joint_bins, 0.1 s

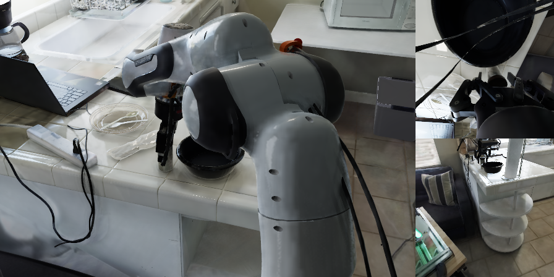R joints 9 26 2 -94 7 123 -67, 668 156 369, 1 13 -99, -96 29 3, 75. Camera -293 185 1037, 83 -12 -55, -15 -99 0

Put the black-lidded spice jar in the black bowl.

128 128 128 128 128 128 128 208
